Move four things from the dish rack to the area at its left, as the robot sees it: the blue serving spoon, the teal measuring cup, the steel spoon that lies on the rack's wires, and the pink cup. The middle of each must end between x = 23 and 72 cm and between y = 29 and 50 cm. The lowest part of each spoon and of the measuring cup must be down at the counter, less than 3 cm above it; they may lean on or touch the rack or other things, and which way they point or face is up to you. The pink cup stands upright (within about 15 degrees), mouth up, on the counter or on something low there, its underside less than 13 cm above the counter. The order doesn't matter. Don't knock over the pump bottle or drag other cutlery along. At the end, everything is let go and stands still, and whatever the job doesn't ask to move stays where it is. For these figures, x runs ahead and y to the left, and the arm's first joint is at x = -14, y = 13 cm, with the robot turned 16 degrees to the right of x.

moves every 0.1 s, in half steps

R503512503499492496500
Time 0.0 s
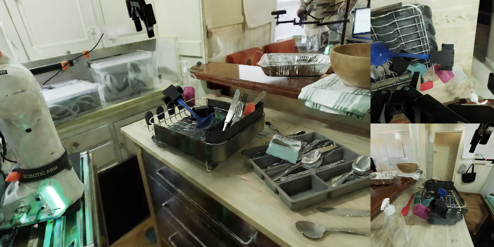C525 R468516465502596527446478581084e375451369

R507522507498484491500
R511540515496470484500
R516552520497460479500
R519560521495454477500
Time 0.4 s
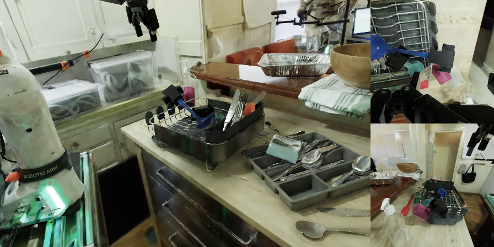C525 R469521467504596526434483573084e377451369

R520562522494452476500
R520562522495452474500
R522562524494450473500
R520562522494450473500
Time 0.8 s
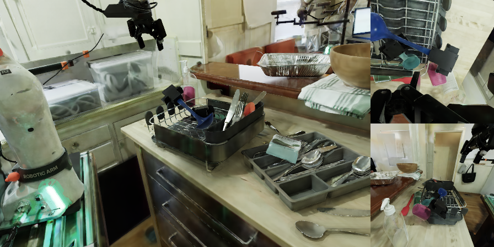C525 R471530471509596525418493556084e380450371

R520560522494450473500
R520560522495450474500
R520560522495450474500
R522560521495450474500
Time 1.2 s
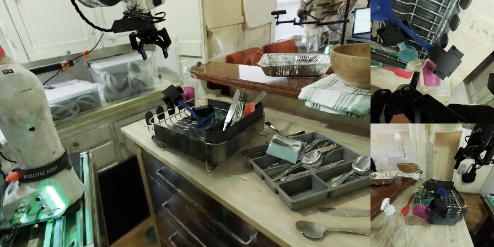C525 R473540474515596525407505535084e384448373

R522560521495450474500
R522560521495450474500
R522560521495450474500
R523558522495450474500
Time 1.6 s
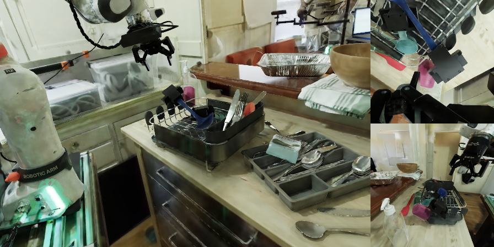C525 R476549477520594527402517512084e389448377

R522558524495450474500
R522558524495450474500
R522560524495450474500
R518542516497462481500
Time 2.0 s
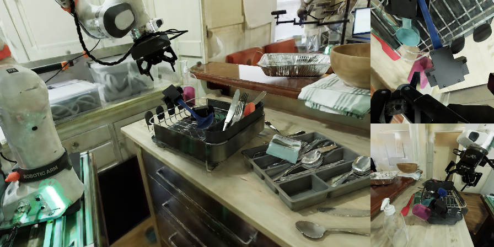C525 R478558480524593529405528489084e395447381

R516538515498466483500
R516532515498468483500
R516530515498468483500
R512524510499476487500
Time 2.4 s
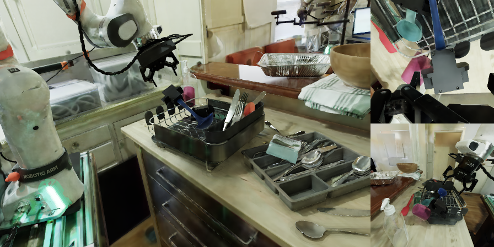C525 R479563482525591532409534475084e399447385

R512520510499478487500
R512516508500480489500
R511516509500482489500
R511516509499482490500
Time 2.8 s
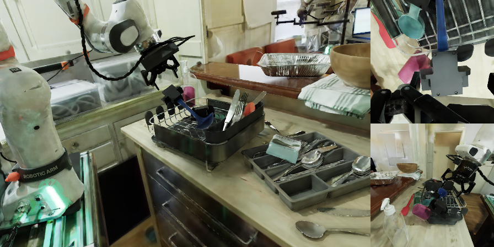C525 R480566483526591533413537467084e402447388

R511516509499482490500
R511516509499482490500
R511512506500486492500
R510506505502490493500
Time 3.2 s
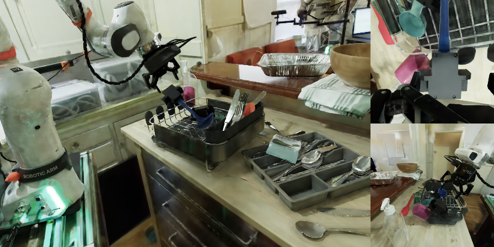C525 R481569484527590534417540461084e404447390

R508502503502494496500
R506498503
R506496503
R506494503
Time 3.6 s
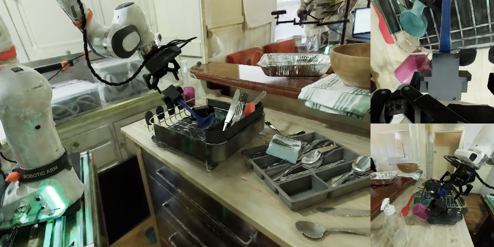C525 R481569484527590534418540459084e405448390

R504496502
hold
hold
hold
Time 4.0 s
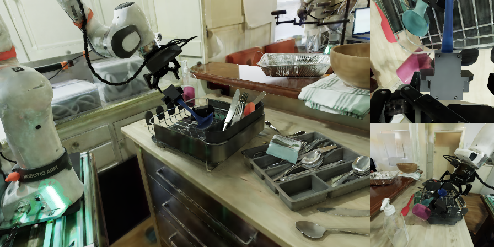C525 R482569484528589535419541459084e405448390

hold
R508522509500500500482
R514538515500500500482
R518548519500500500485
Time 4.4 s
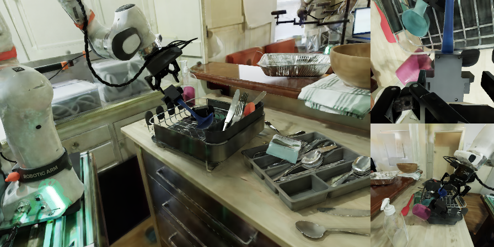C525 R482571485528589536419542459069e406448392

R519550521500500500495
R522542524
R520534525
R519526523
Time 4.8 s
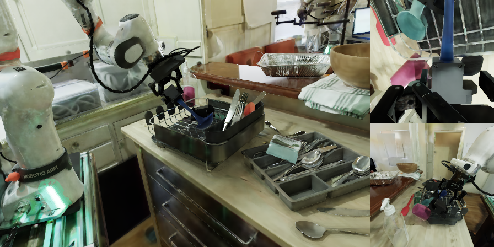C525 R484577486528589536419542460066e411450399

R515522522
R513518520
R510516520
R508514520
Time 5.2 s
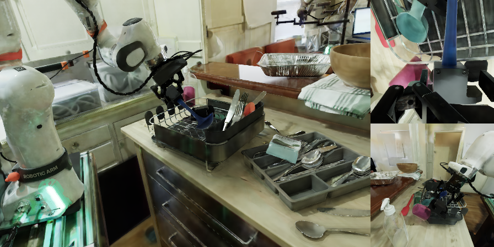C525 R486581487528589535419542459066e413451402

R508514520
R506510519
R508506514
R508502512
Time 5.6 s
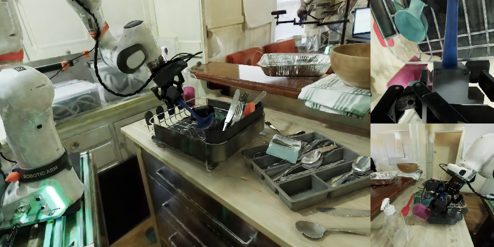C525 R486582488528589535419542459066e414452404

R507498510
R505498509
R505498509
R505498506
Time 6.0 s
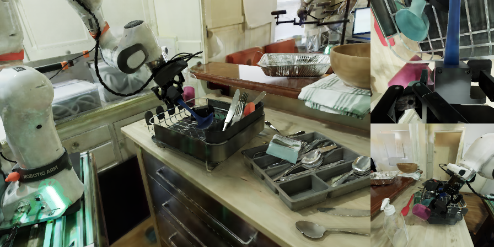C525 R486582489528589536419542459066e414452404

R504500504
hold
hold
hold
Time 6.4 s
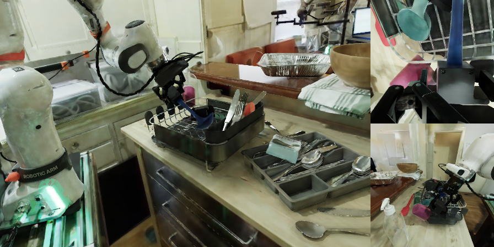C525 R487582490528589536419542460066e415452405

hold
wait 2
R499500499499500501460
R499500499499500501460
R499500499499500501460
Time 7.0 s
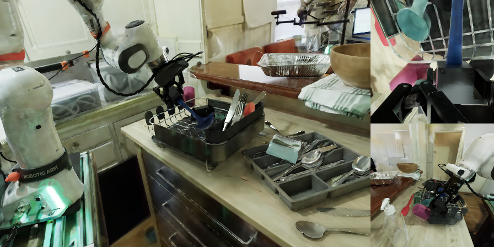C525 R486582490528589536419542459049e415452405

R499498499499500501460
R499498499500500500460
R499498499500502500460
R499498499500502500460
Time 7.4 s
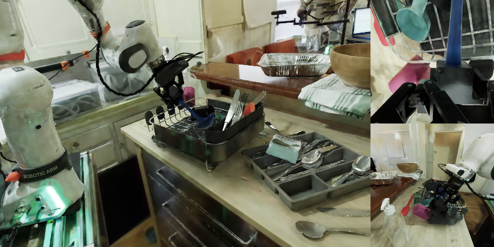C525 R486582490528589535419541459046e415452405

hold
R497486497
R497476494
R492450491
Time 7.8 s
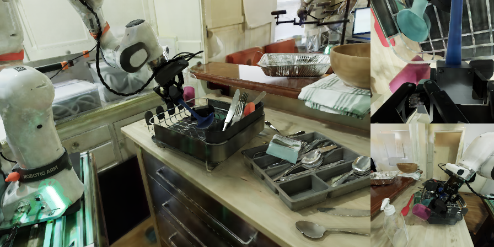C525 R487582489528590535419541459046e414451404

R486428488
R481406485
R474394483
R475418485
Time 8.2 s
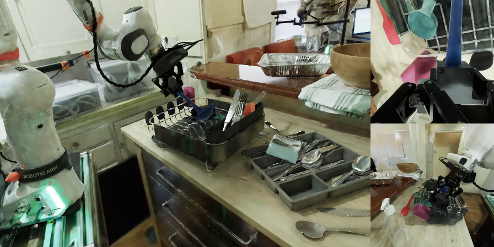C525 R487571489528590534418541459046e410449396

R477446486
R482476487
R486492491
R489498494
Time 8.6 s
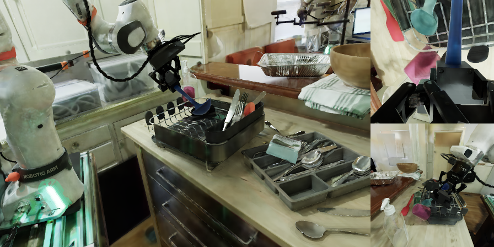C525 R485566487528590535418541459046e407448391

R492496497
R493494498
R494492500
R497494500
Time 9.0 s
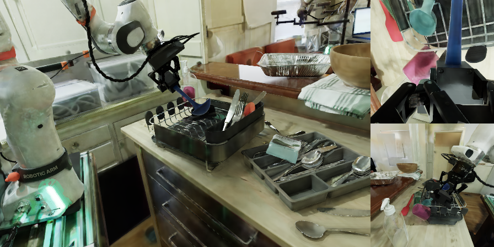C525 R484566487528590535418541459046e406448391

R497496500
hold
hold
hold
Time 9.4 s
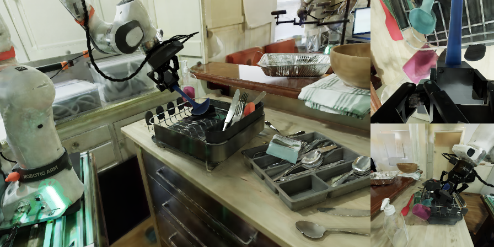C525 R484566487528589535419541459046e406448390

hold
R504502502
hold
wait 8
R493500510498508504490
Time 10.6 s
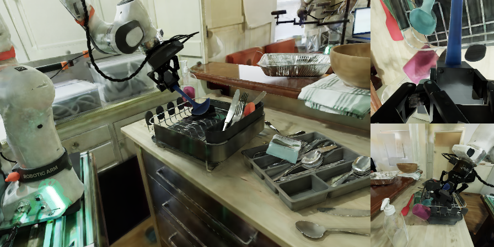C525 R484566487528589535418541460046e405448390

R482500516494518508490
R471498527489530515490
R462496535485538519490
R460494539482544522490
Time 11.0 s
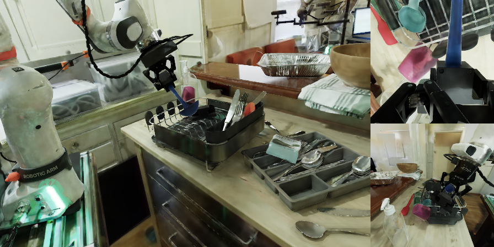C525 R478566491526592528411534471046e405448392

R459492541481546523490
R461494541481548523490
R461496541479548522490
R463500542478548523490
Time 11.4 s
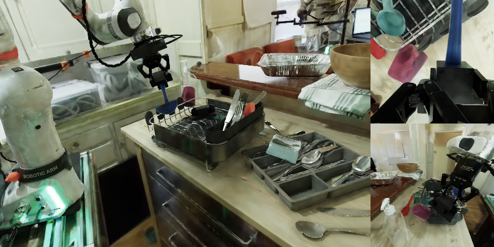C525 R471565497520597516403522491046e405448396

R460502545478548523490
R457508551479548525490
R452512555479548525490
R449526563479550527490
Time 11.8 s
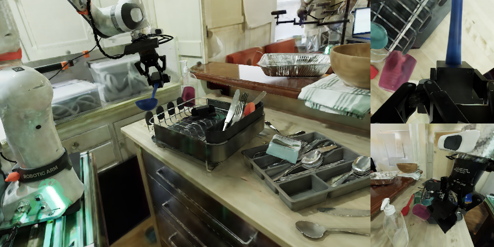C525 R465566503512599504402512514046e409451403

R448538570479550527490
R456556573482540525490
R466570572484532521490
R473580568485526519490
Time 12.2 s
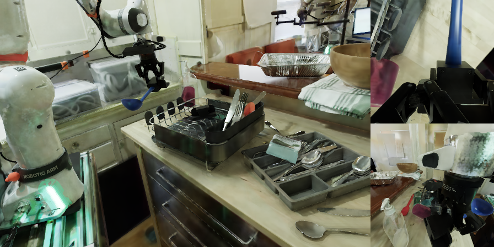C525 R459574512503600496406504533046e416456415

R480560549488518514490
R485560543491512511490
R491562541491506508490
R491570544493504507490
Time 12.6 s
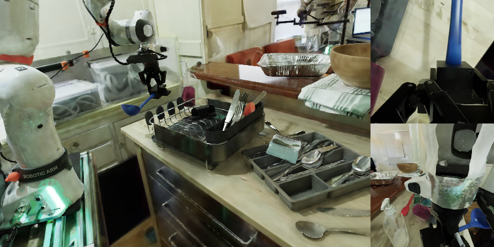C525 R458584519498600493408501538046e421462424

R493558536494502505490
R494566538
R498574540
R501580540
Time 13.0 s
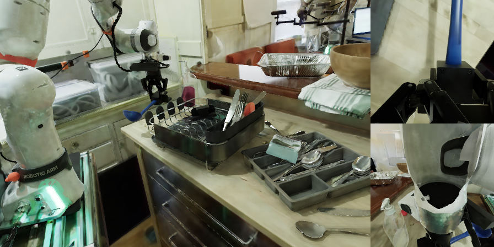C525 R458594523495600493408498539046e425469430

R501568534
R503564524
R504554516
R504548510496500496490
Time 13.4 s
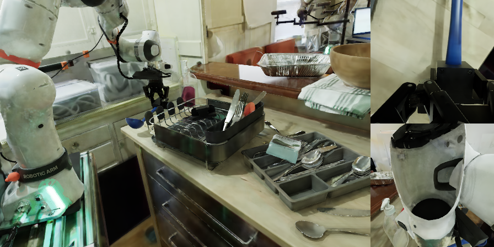C525 R458604526494600493408497539046e428475436

R503540506496500496490
R504534504496500496490
R504528504496500496490
R504522502496498496490
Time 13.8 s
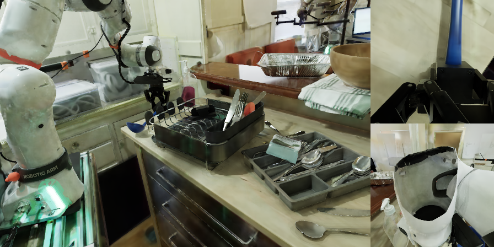C525 R458609527494600493408497540046e429477438

R504520502496498496490
R503520503496498496490
R503520503495498494490
R503516503495498494490
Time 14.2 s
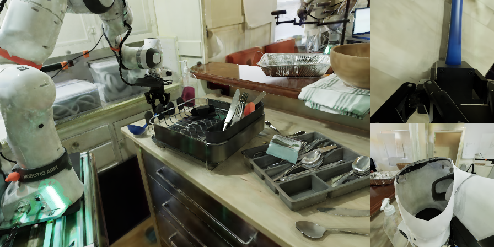C525 R458612527494600493408497540046e430479439

R501512501496498496490
R503506500496498496490
R503502500496498496490
R504500499496498496490
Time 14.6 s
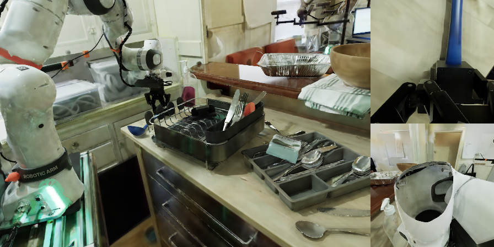C525 R458613527494600493408497540046e429480439

R503500500496498496490
hold
hold
hold
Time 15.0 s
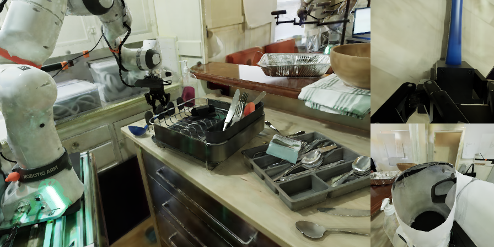C525 R458613528496600492408499539046e428480440

R500500494
R502500493
R500498494
hold
